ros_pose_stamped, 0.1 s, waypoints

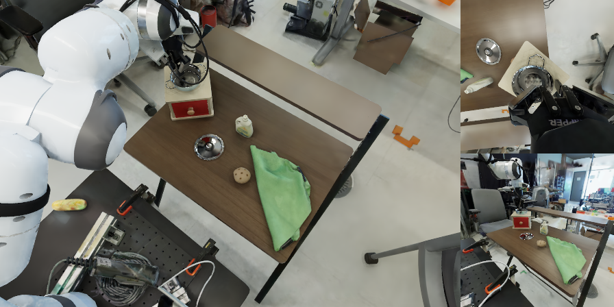R 689 323 133, 0 0 -100, 8 100 0, 32. Camera 265 -275 915, 35 30 -89, 65 -76 0
pose: {position: {x: 0.6888, y: 0.3228, z: 0.1333}, orientation: {x: -0.039, y: -0.999, z: 0.000, w: 0.002}}
gripper: {position: 0.0319}

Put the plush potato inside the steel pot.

pose: {position: {x: 0.6886, y: 0.3245, z: 0.1375}, orientation: {x: -0.039, y: -0.999, z: -0.001, w: -0.001}}
gripper: {position: 0.0316}
